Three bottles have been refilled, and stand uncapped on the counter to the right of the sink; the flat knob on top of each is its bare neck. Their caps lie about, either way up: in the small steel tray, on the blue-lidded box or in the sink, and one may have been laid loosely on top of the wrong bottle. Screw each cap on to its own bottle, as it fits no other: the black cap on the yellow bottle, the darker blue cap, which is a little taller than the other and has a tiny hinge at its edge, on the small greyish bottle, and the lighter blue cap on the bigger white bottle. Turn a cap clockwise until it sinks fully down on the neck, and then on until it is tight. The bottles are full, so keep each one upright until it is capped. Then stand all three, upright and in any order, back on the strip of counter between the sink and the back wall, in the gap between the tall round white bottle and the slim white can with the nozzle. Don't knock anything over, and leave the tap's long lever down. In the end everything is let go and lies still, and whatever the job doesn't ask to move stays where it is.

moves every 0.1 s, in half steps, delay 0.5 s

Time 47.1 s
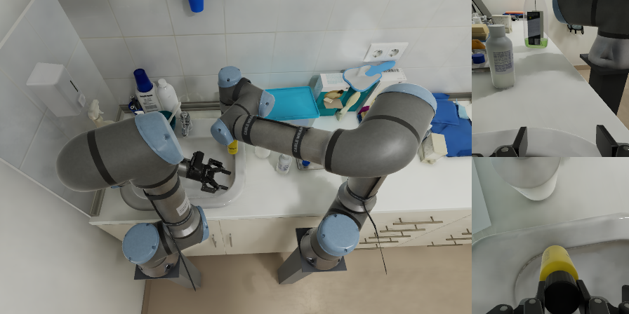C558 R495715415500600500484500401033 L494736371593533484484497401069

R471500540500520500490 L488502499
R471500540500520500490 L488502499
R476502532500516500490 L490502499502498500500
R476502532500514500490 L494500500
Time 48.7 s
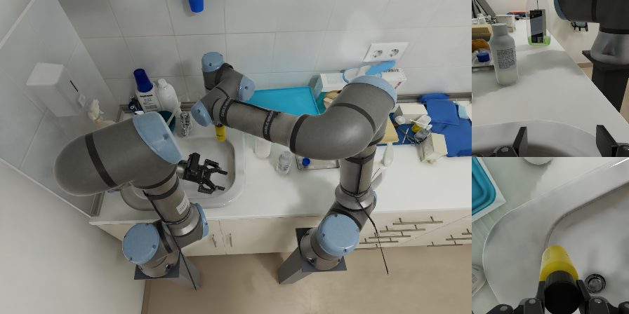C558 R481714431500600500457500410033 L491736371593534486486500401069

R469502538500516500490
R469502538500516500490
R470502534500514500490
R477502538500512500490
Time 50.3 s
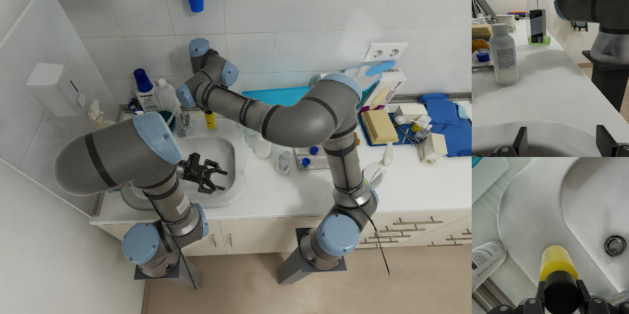C558 R470715450500600500439500421033 L491736371593534486486500401069

R513510547
R511510545
R511510541
R508508531
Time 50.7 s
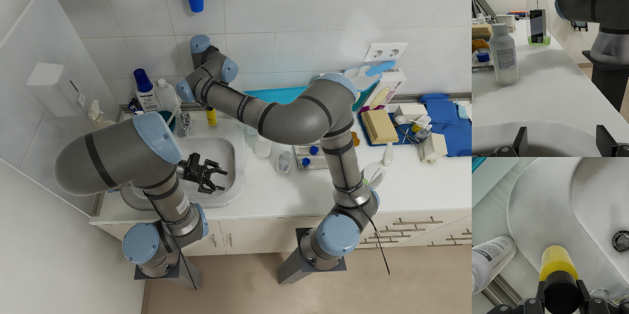C558 R471715456500600500439500421033 L491736371593534486486500401069

R506508530
R504508528
R504508526
R502508526
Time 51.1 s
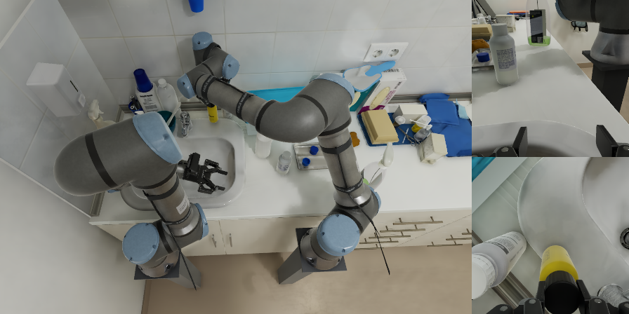C558 R472716461500600500439500421033 L491736371593534486486500401069

R502506524
R502506522
R502506522
R501506520
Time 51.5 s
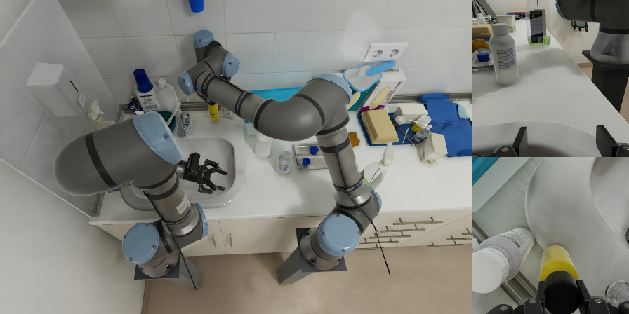C558 R472717465500600500439500421033 L491736371593534486486500401069

R501506518
R503506514
R503506512
R503506512
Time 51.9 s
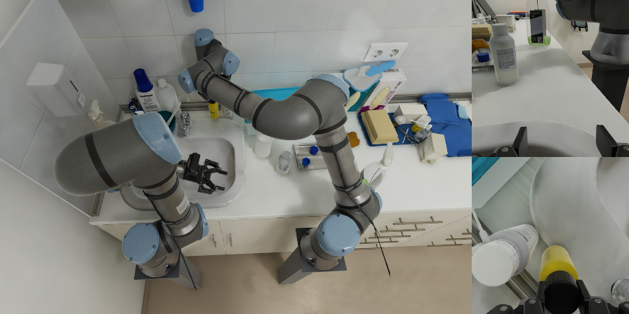C558 R473717468500600500439500421033 L491736371593534486486500401069

R501506510
R501504510
R501504510
R501504510
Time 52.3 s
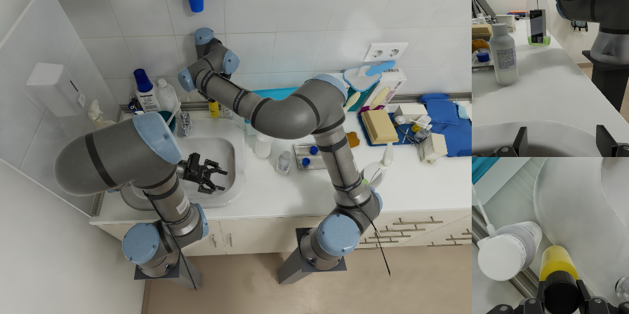C558 R473718469500600500439500421033 L491736371593534486486500401069

R501504510
R501504510
R501504510
R501506510
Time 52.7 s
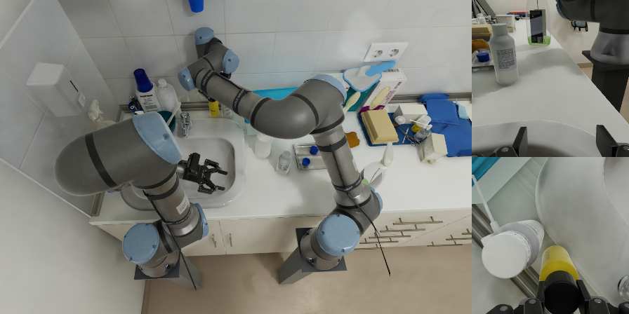C558 R473718471500600500439500421033 L491736371593534486486500401069

R503506508
R503506508
R503504508
R501504508
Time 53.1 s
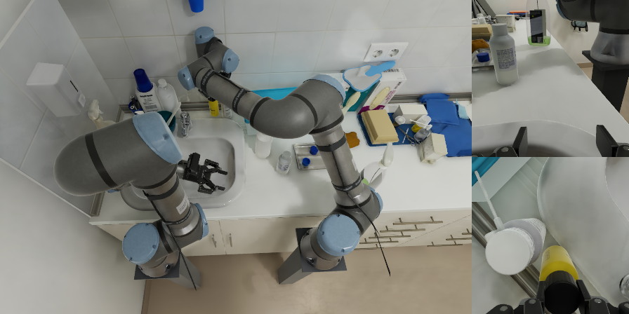C558 R472718472500600500439500421033 L491736371593534486486500401069

R500504506
R500504504
R502504502
hold
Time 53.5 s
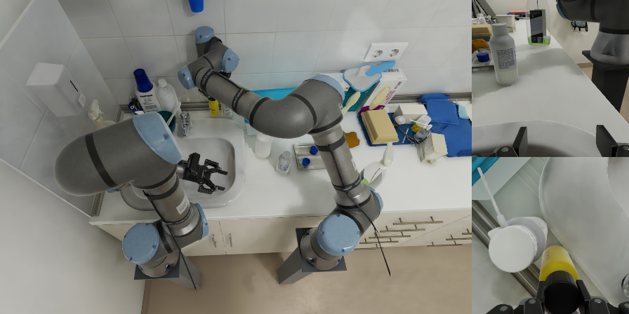C558 R473718473500600500439500421033 L491736371593534486486500401069

hold
hold
hold
R502508502
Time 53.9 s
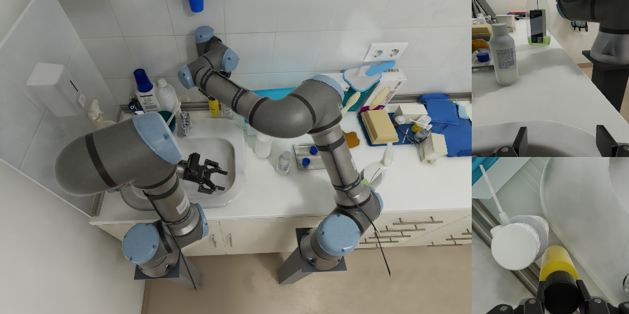C558 R473718473500600500439500421033 L491736371593534486486500401069

R502510502
R504514502
R504516502
R504516502
R504514502
R504512502
R502510502
R502508500
R500508500
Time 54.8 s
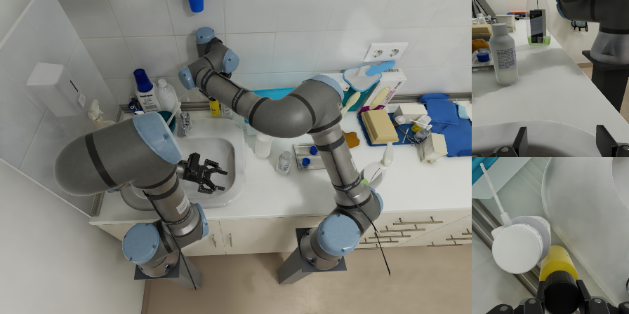C558 R473720474500600500439500421033 L491736371593534486486500401069

R500508500
R500508500
R500508500
R500508500
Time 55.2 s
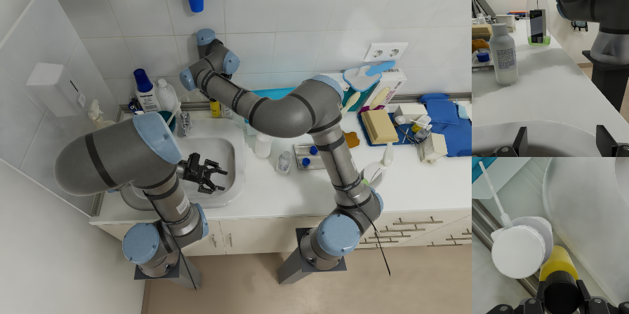C558 R474722474500600500439500421033 L491736371593534486486500401069

R500510498
R500508498
R500508498
R500508498
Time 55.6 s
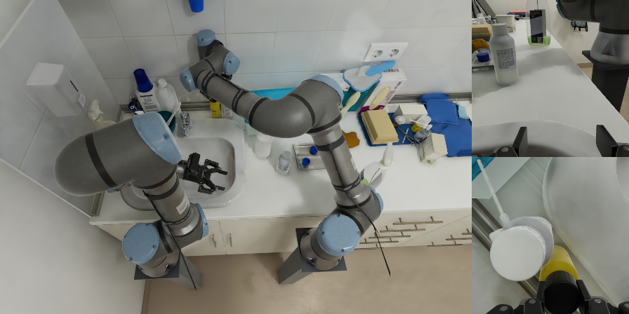C558 R474722474500600500439500421033 L491736371593534486486500401069

R500508500
R500508500
R500506500
R500506500
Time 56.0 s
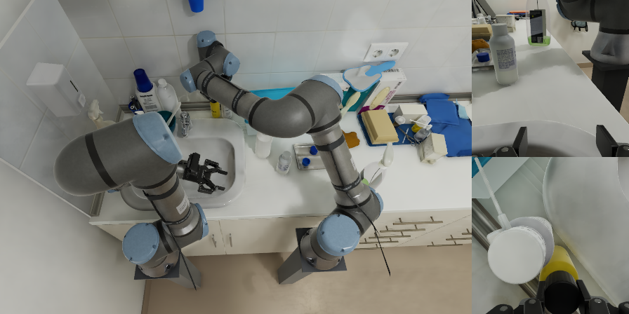C558 R474724474500600500439500421033 L491736371593534486486500401069

R500506498
R500506498
R500504498
R500504498
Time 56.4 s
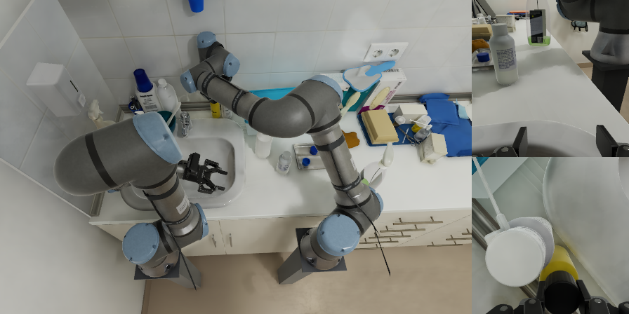C558 R474724474500600500439500421033 L491736371593534486486500401069

R500504498
R500504498
R500504498
R502504498498500500514
R502504498498500500512
R500504498498500500512
R500504498498500500512
R500504498498500500509
hold
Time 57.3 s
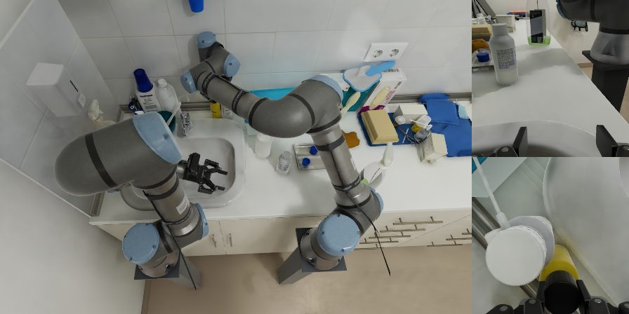C558 R474724474500600500439500421033 L491736371593534486486500401069

hold
hold
hold
hold
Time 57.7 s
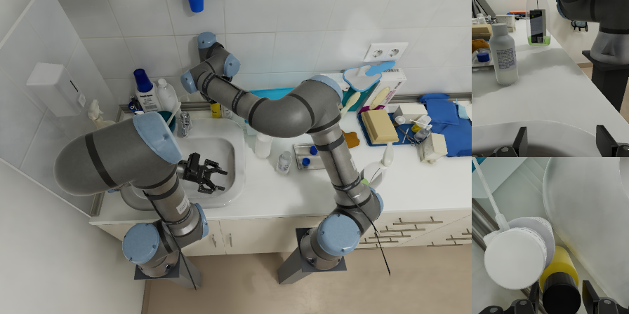C558 R474725474500600500439500421045 L491736371593534486486500401069

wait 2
R500488500
R500476498502498500500
R502464498502496500500
R502456498
R504448494500486500500
R505448492500478500500
R507448489500470500500
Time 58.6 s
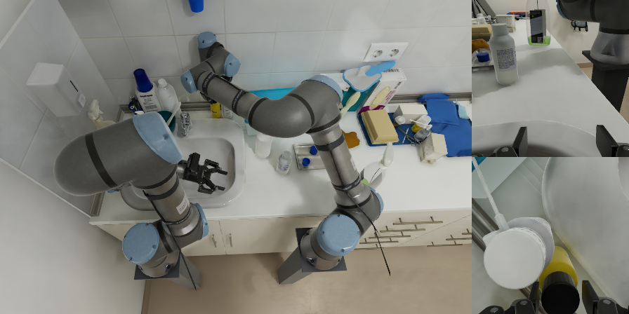C558 R474725474500600499439499421045 L491736371593534486486500401069

R507452487500470500500
R507452487500466502500
R509452485500464502500
R509450485500462502500
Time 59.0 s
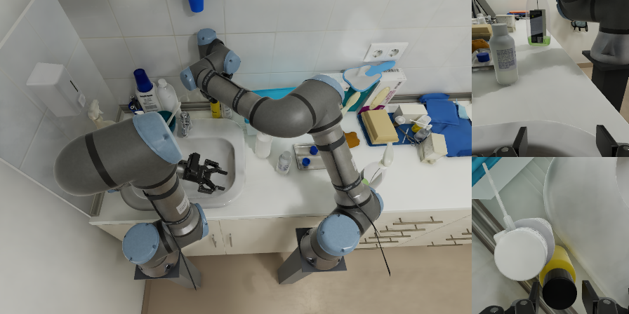C558 R474720473500600499441500419045 L491736371593534486486500401069

R509458485500466500500
R515464483500468500500 L504492500498498500500
R521468480502470500500 L506484502498494500500
R526472476502470500500 L510478503496492500500
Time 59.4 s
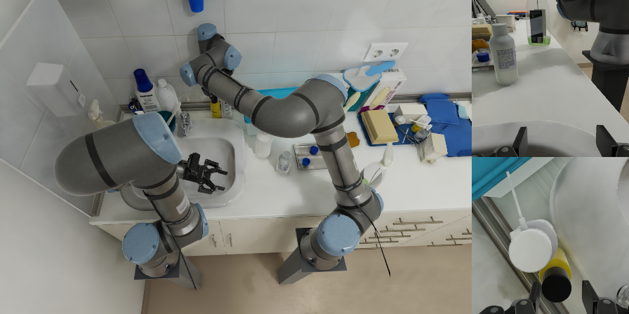C558 R475715472500600499453499412045 L491736371593534486486500401069

R532474474500470500500 L512472505494492500500
R529478478500474500500 L510474505494492498500
R532482478500478500500 L512472505494492498500
R534488477500480500500 L512472505492492499500
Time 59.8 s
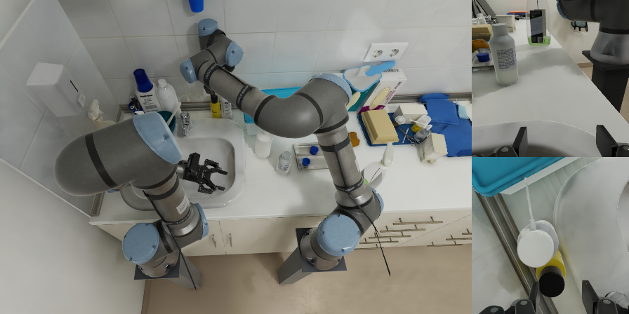C558 R477710471500600499466499406045 L491735371593534487486499401069

R538492475500482500500 L514470505492490499500
R540494473500482500500 L514468505492490499500
R542494473500484500500 L516466505492490499500
R542494471500484500500 L516464505492490499500
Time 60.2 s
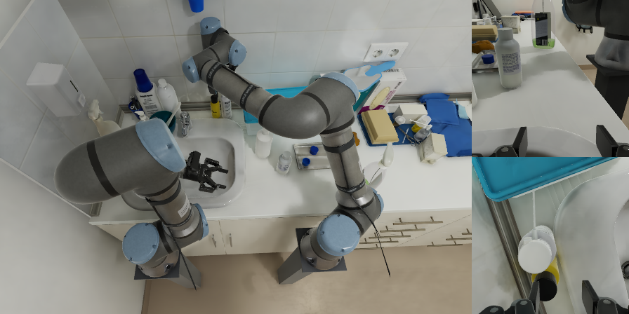C558 R480707468500600499477499403045 L492732372594534489490497401069

R542494473500484500500 L517464507492490499500
R538496475500486502500 L514468505492490499500
R538498475502486502500 L515468507492490499500
R540500475502488502500 L517468507492490499500
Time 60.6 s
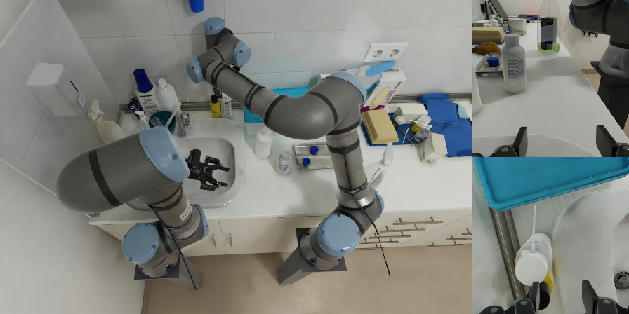C558 R484706465500600499484499401045 L494729373594533492494494400069

R542500473502488500500 L519468507490488499500
R542502473500488500500 L521466507490488499500
R544502473500490500500 L521466507490488499500
R544502473500490500500 L521464507490488499500
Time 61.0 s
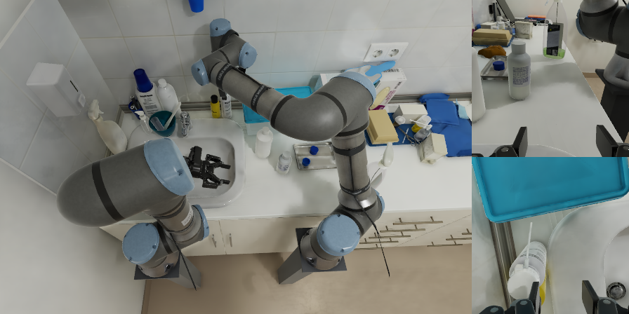C558 R489706462500600499491499400045 L495725373595532495498491400069

R544502473500490500500 L521464509490490499500
R542502473500490500500 L521464509490490499500
R542504473500490500500 L523466508490490499500
R542504475500490500500 L523466510490488499500
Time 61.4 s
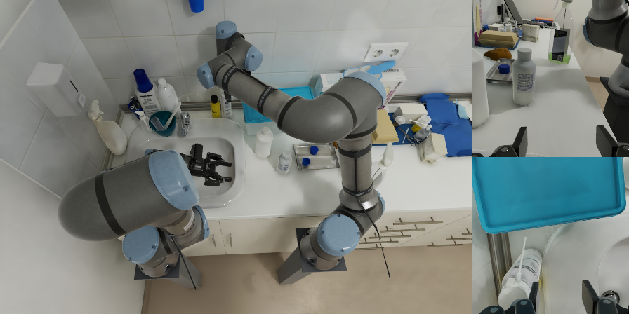C558 R494706459500600500496500400045 L498721374595531498503487401069

R542506475500490500500 L523468510490488501500
R544506475500492500500 L525468510490488501500
R544506473500492500500 L527470510490488501500
R544506473500492500500 L527470510490488501500
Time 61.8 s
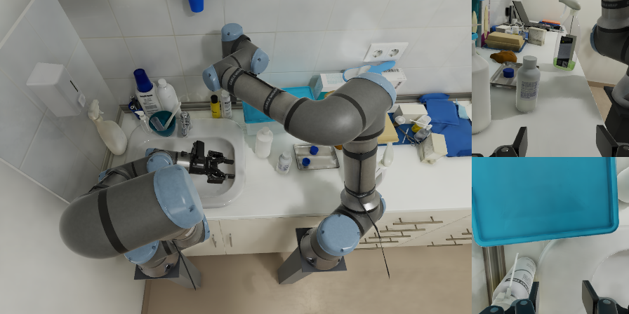C558 R499706456500600499500499400045 L500716375595531501507483402069

R544506473500492500500 L527470510490490501500
R542506473500492500500 L527470510492490501500
R542506473500492500500 L527470510492490501495
R542508475500492500500 L529472510492490501495
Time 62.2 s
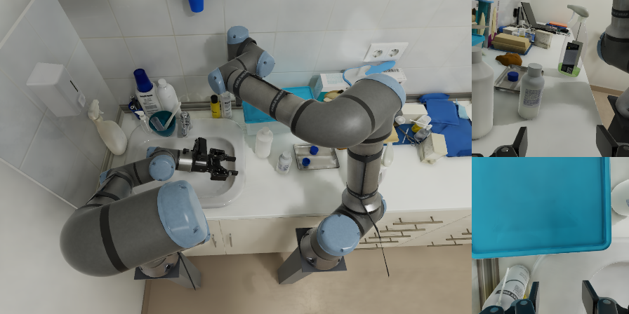C558 R504707453500600499504499400045 L503712377595531505512479403069

R544508475500492500500 L529472510490488501495
R544508475502492500500 L531474510490488501490
R544508473502494502500 L531474510490488501500
R544508473502494502500 L531474510490488501500
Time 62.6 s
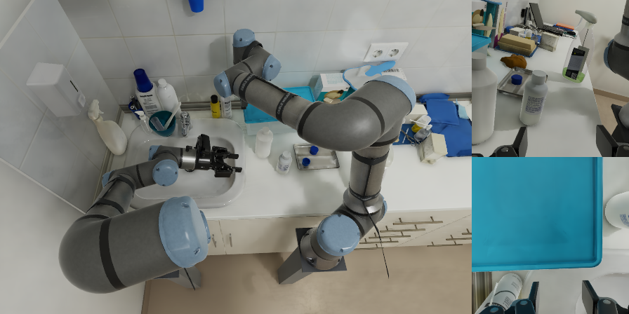C558 R509708450500600499507499400045 L506709378594532508516475404069

R544508473500494500500 L531474510490488501500
R542508475500494500500 L531476510490490503504
R542508475500492500500 L529478510490490501500
R542508475500492500500 L529478510490490501500
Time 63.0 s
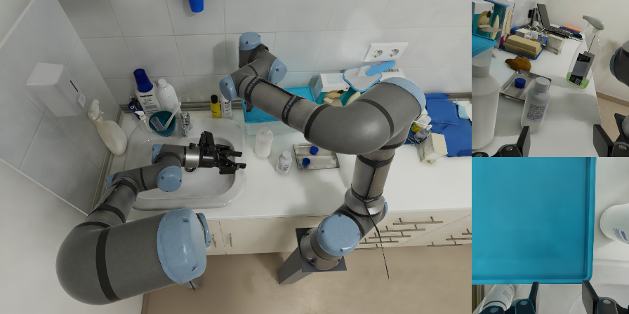C558 R514709447500600499510499401045 L509706380594533511521472406064

R542510473500492500500 L529480510490488501500
R542510473500492500500 L529482510492488501500
R544510473500494500500 L529482510492488501500
R544510473500494500500 L529482510492488499500
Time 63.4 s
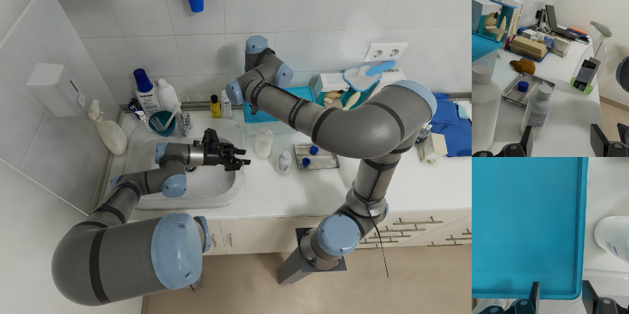C558 R519710444500600500513500401045 L513703381593534514526468409059

R544510473500494500500 L529482510490488499500
R542510473500492500500 L527484510490488499500
R542510473500492500500 L525486510490490499500
R542510473500492500500 L523486510492490497500
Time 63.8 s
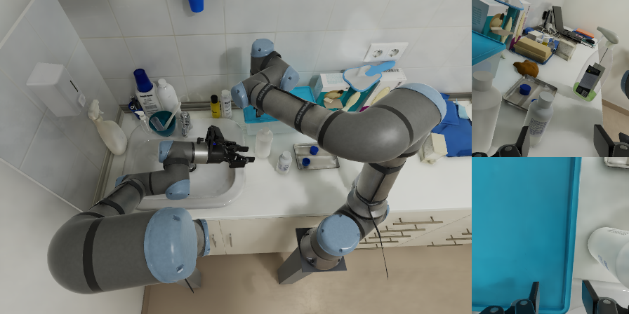C558 R524711441500600499516499401045 L516700382592535518530465411065

R542510473500492500500 L521488509492490495500
R542510473500492500500 L519488509494490494500
R542510473500492500500 L517488509494490494500
R542512473500492500500 L517488507494490494500
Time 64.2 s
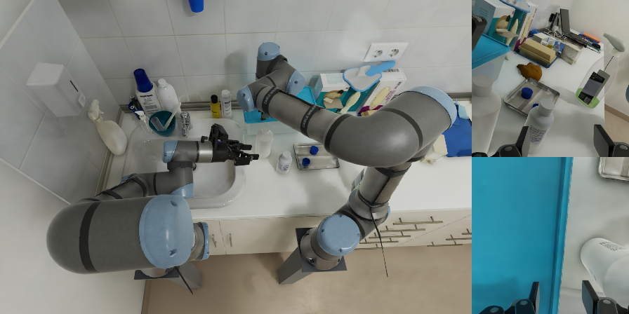C558 R529712437500600499519499402045 L519698383591535521534462414065

R542512473500492502500 L517488509491490493500
R542512473500492502500 L517490507491490493500
R542512473500492502500 L515492507491490493500
R542512473502490500500 L510494505493490490500
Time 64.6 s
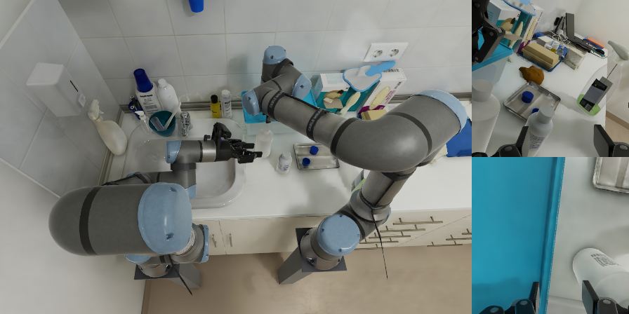C558 R534714434500600499522499402045 L522696385591534523537458417065

R542512473502490500500 L508494505493492490500
R542512473502490500500 L506496504495492488500
R542512473500490500500 L506498504493492488500
R542514473500490500500 L506498502493492488500
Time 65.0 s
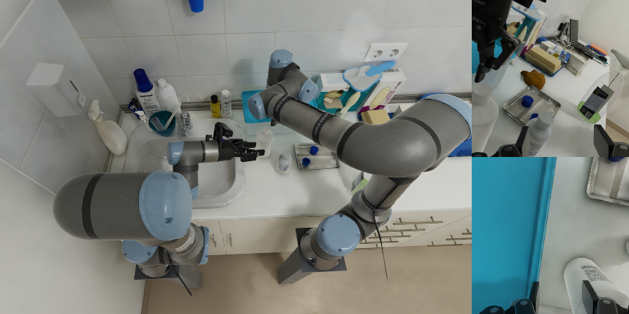C558 R539715431500600499525499403045 L524695385591532526539454420065

R542514473500490500500 L506498502493492488500
R540514473500490500500 L506498502493494488500
R540514471500490500500 L504498502495494488500
R540514471500490500500 L502500500495494488500
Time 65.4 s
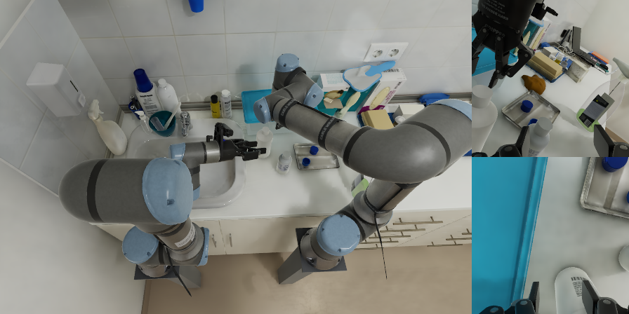C558 R544716428500600500529500404045 L525694386591529529540451423065

R540516471500490500500 L500500500495496486500
R540516471500488500500 L498502500495496486500
R540516471500488500500 L498502500495496486500
R540516471500488500500 L496502500495496486500
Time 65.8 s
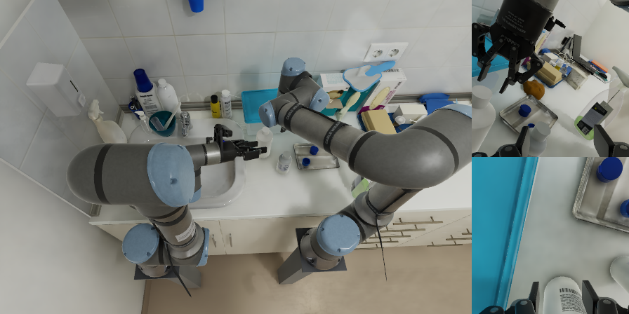C558 R549718425500600500533500406045 L525694387592525531540447425065

R538516471500488500500 L498502500495496486500
R538516471500488500500 L498502500495496486500
R538518471500486500500 L498502502495496486495
R538518471500486500500 L496502502495496486495
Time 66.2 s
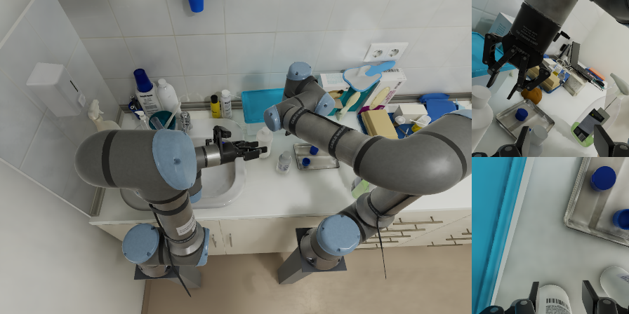C558 R554720422500600499538499407045 L525694387592521532538444427065

R536520471500484500500 L496502502495496486495
R536522469500484500500 L496502500495496486490
R536522469500484500500 L496502500495496486500
R536522469502484500500 L496502500495496486500
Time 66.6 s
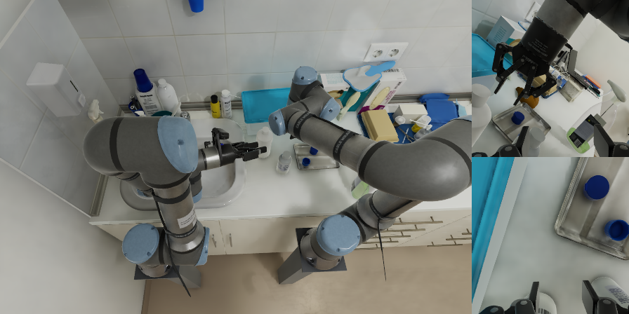C558 R558722419500600499542499409045 L525694386593516533536440429065

R536522469502484500500 L496502500495496486500
R534520472502484500500 L496502502495496486504
R532522472500484500500 L496502502497498488505
R532522472500482500500 L496502502497498488505
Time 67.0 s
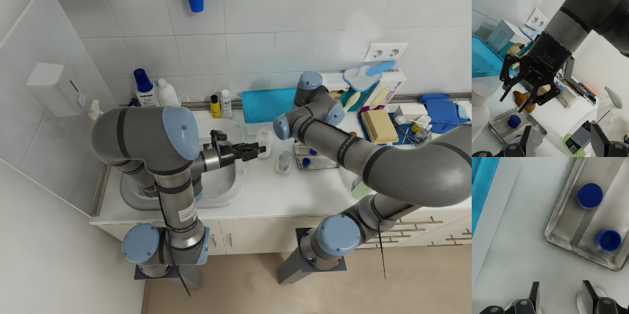C558 R562724415500600499548499412045 L525694386593512535534437430060

R532524472500482500500 L496502500497498490505
R530524472500482500500 L498502500497498490500
R528522472500484500500 L498502500497498492500
R526520474500484500500 L498502502497498492500
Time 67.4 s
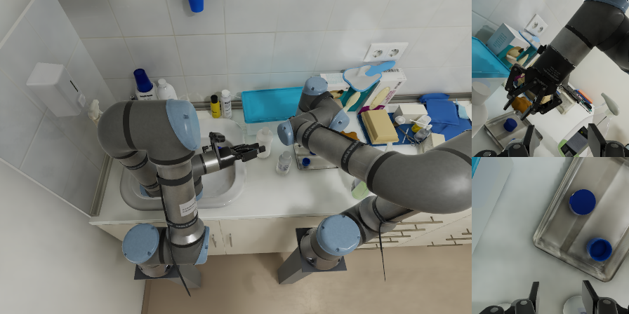C558 R566727412500600500554500416045 L524694386593507536531433432055

R524518476500486500500 L498502502497498492500
R523516478500488500500 L498502502498498494500
R521516480500488500500 L498502502498500494500
R517512485500490500500
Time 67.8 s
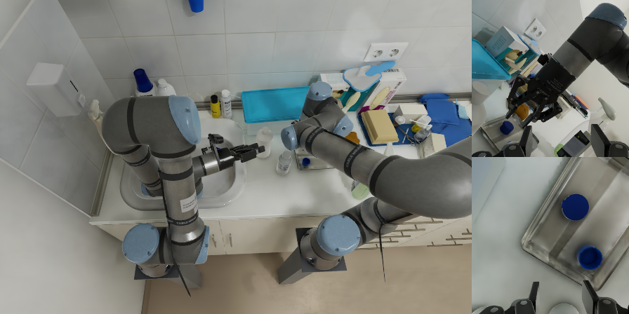C558 R570729409500600500560500420045 L524694386593504536529432433060

R515512485500492500500
R513510487500492500500
R513510487500492500500
R513510487500494500500
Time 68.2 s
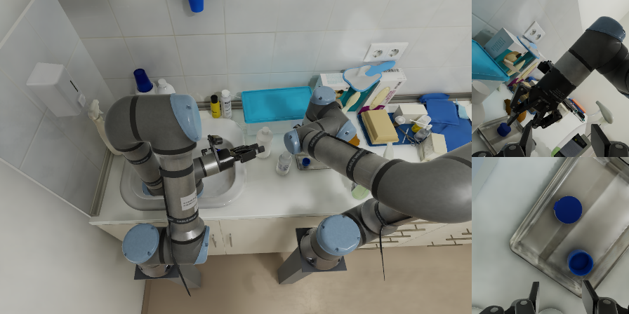C558 R573731406500600500564499424045 L524694386593501537527430434060

R511510489500494500500
R511508489
R509508491500494500500
R509506491
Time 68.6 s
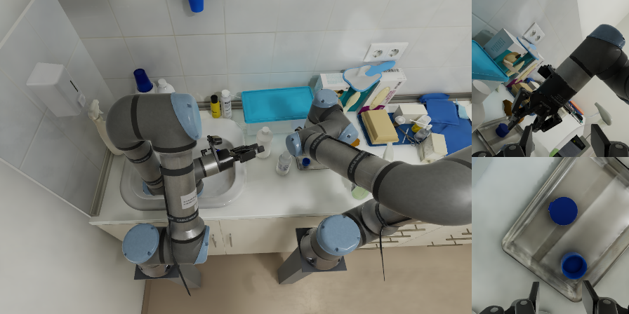C558 R574733405500600499567499426045 L524694387593500537526429434060

R507506491
R507506491500496500500
R506506494
R506506494500496502500
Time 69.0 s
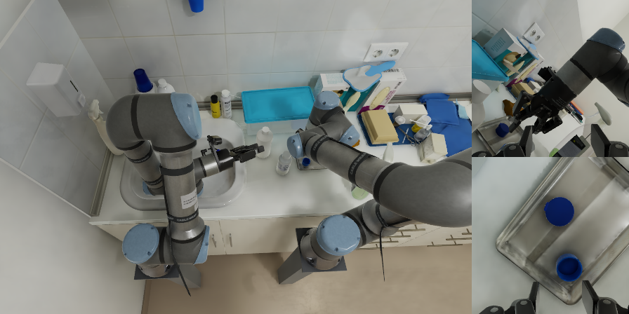C558 R576734403500600499569499428045 L524694387593500537526429434060

R506506494
R506504494500496500500
R506504494
R508504493502496500500
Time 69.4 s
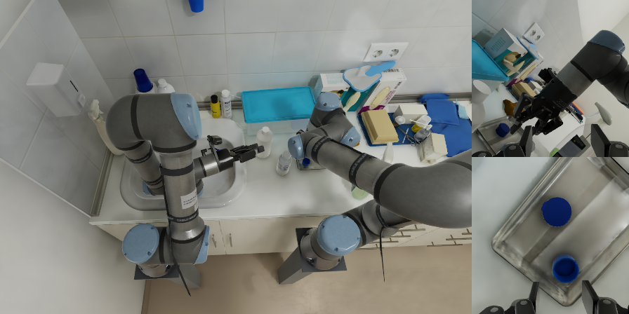C558 R577734403500600499570499429045 L524694387593500537526429434060

R508504493
R508506493
R508506493500496500500
R506504494
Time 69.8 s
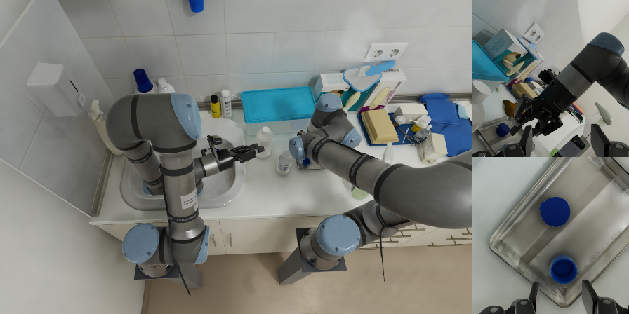C558 R577735402500600499571500430045 L524694387593500537526429434060

R504502496
R502502496
hold
hold
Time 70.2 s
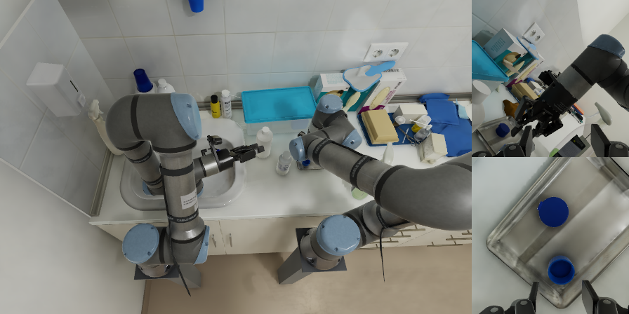C558 R578735402500600500572500431045 L524694387593500537526429434060

hold
hold
hold
hold
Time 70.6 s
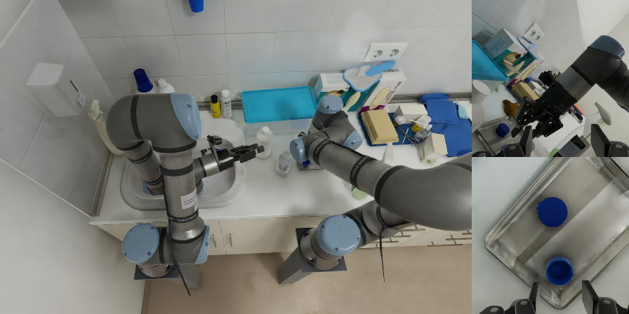C558 R578736401500600500573500432045 L524694387593500537526429434060

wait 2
R500512502
R500522502
R500532502
R500536500
R500536500
R500534500
R500532500
R500528500
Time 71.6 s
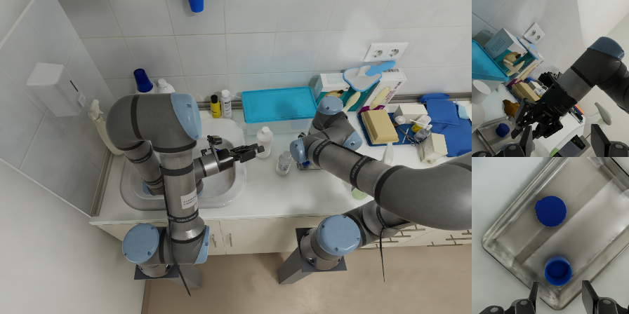C558 R578737401500600499573500432045 L524694387593500537526429434060

R500526500
R500522500
R500522500
R500520502
